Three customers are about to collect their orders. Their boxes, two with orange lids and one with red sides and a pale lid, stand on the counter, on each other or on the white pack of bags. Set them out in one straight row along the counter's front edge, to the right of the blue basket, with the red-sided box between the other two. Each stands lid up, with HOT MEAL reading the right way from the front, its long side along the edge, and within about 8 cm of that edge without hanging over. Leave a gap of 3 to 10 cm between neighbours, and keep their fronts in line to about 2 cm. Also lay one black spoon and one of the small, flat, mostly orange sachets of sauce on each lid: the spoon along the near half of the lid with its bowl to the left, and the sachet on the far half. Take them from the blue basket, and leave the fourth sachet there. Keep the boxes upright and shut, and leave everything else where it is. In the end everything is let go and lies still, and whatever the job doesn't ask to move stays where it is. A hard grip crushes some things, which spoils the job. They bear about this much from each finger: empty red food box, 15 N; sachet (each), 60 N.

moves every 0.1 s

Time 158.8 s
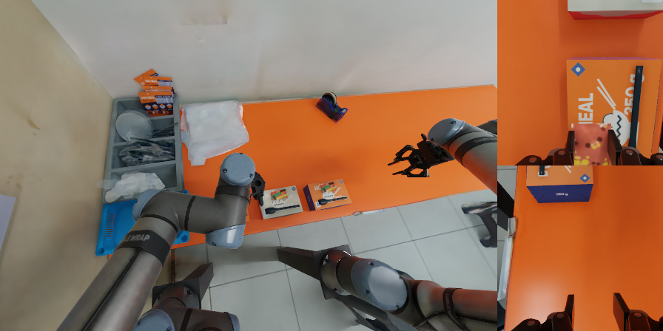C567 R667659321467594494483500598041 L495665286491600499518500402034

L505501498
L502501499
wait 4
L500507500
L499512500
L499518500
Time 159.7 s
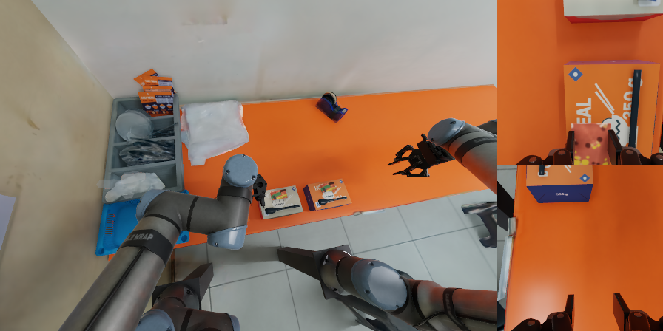C567 R667659321467594494483500598041 L496666286491600499517500402034

L499521500
L499523500
L499523500
L499522500
L499517500
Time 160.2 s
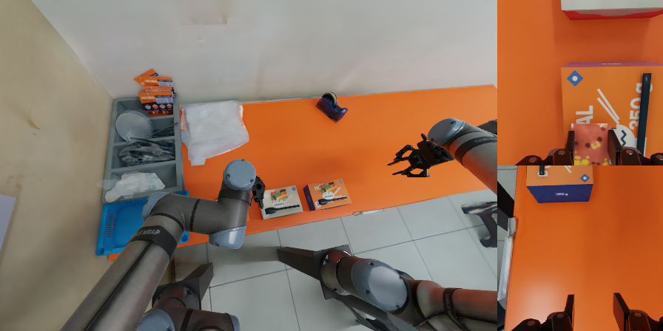C567 R667659321467594494483500598041 L495673286491600499517500402034

L500513500
L500510500
L500506500500500500518
L500504500500500500518
L500502500500500500518
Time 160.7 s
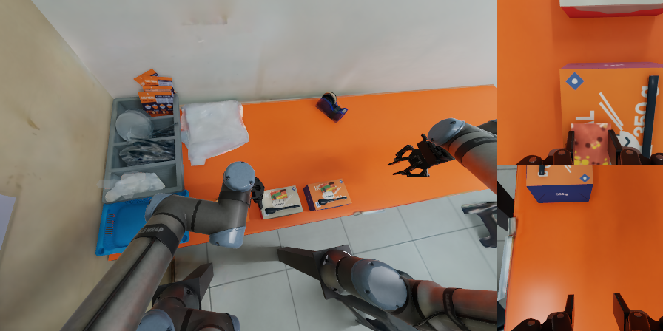C567 R667659321467594494483500598041 L495676286491600499517500402035

L500502500500500500518
L500501500500500500516
hold
L500498500
L500496500
L500490500
L500484500
